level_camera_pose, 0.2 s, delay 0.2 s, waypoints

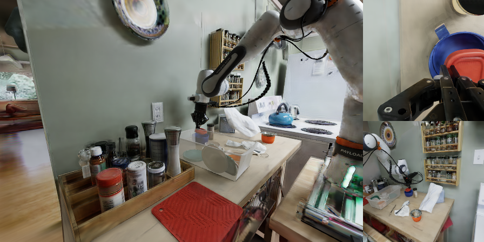R 101 232 896, -11 99 12, 65 16 -74, 6. Camera 326, 0 20 98, 100 1 0
R525558474489599512565516426006

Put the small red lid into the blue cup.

R525568474489599513565517426000
